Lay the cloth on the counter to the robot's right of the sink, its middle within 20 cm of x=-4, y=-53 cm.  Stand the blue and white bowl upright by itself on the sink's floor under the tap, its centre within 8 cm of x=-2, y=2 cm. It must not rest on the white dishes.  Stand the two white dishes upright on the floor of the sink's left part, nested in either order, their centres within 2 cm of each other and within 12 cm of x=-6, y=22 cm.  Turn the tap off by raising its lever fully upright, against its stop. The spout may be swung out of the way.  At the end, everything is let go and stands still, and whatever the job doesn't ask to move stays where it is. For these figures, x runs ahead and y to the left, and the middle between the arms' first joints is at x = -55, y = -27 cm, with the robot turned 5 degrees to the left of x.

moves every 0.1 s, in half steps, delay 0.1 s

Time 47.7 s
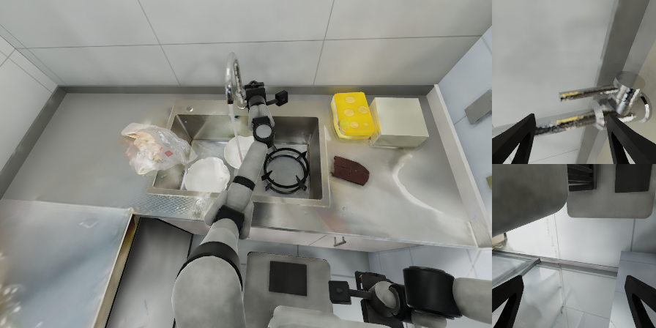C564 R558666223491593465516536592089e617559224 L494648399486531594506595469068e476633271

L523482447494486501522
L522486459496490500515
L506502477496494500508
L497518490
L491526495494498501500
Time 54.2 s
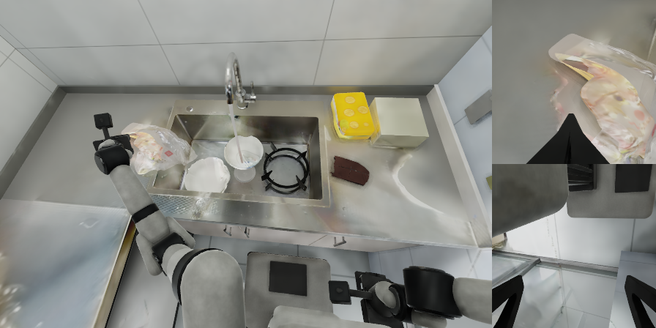C564 R558666223491593465516536592089e617559224 L372655349467567566594516531000e443632255

L500506496
hold
hold
hold
L498502500500504502500
L496506502498506502500
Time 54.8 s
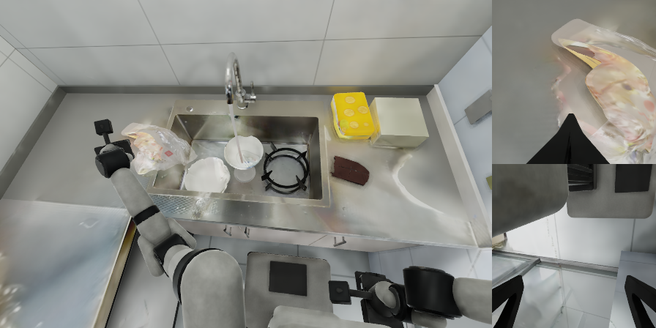C564 R558666223491593465516536592089e617559224 L372655348466568566594516532000e444633255

L496508504496508504500
L496512504496508504500
L496510504496510504500
L494514501494510503500
L494516501494508503500
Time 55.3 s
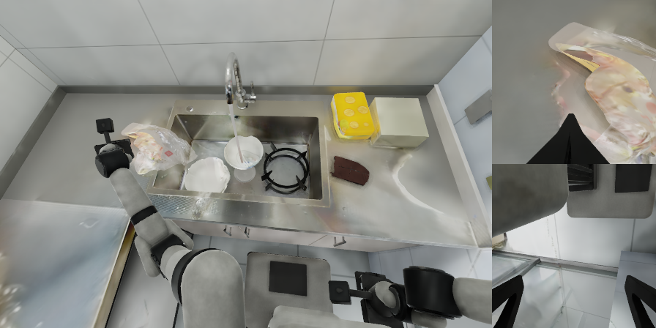C564 R558666223491593465516536592089e617559224 L371656350469568566595519525000e442632254

L494514503496508504500
L498510502498506504500
L498508500496506502500
L496512500496508502500
L494512503496510504500
